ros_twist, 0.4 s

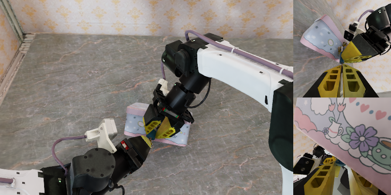R 235 -2 140, -43 53 -73, -6 -82 -57, 23. L 205 17 138, 78 -56 -28, -4 -49 87, 1. Camera -98 -19 697, 62 6 -78, 7 -100 -2

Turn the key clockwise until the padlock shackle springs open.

right_twist: {linear: {x: -0.002, y: 0.001, z: 0.001}, angular: {x: 0.00, y: 0.00, z: 0.00}}
right_gripper: {position: 0.000}
left_twist: {linear: {x: -0.017, y: -0.006, z: 0.000}, angular: {x: 0.00, y: 0.00, z: 0.00}}
left_gripper: {position: 0.000}
